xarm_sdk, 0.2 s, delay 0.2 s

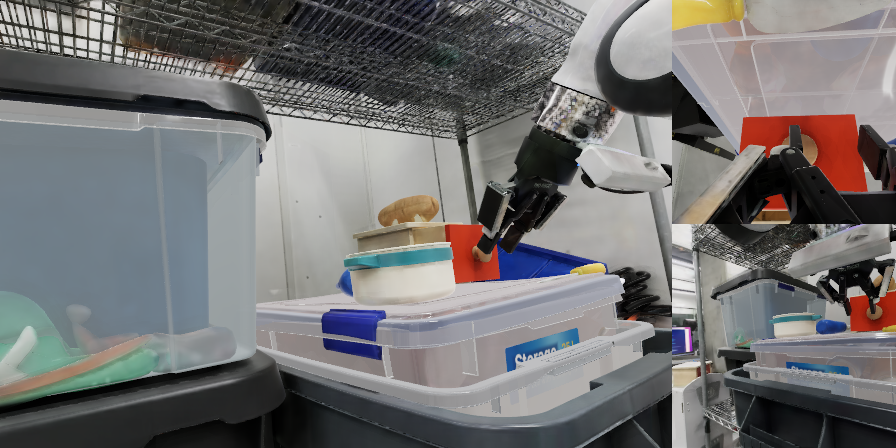R 660 -136 312, 69 5 -72, -4 100 2, 46. Camera 267 334 291, 87 -47 13, -46 -88 -9
arm.set_servo_cartesian([659.6, -135.8, 312.2, 178.4, 43.7, -178.5])
arm.set_gripper_position(443)

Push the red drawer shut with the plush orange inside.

arm.set_servo_cartesian([721.9, -153.3, 316.7, 179.9, 47.0, -174.0])
arm.set_gripper_position(439)
